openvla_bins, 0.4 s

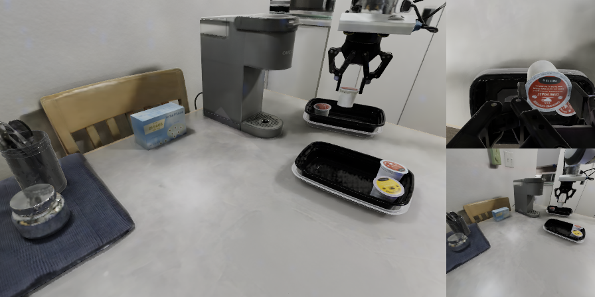R 326 -156 651, 1 84 55, -91 -23 36, 50. Camera 357, 0 -85 -53

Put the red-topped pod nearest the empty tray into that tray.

154 103 178 128 124 126 28
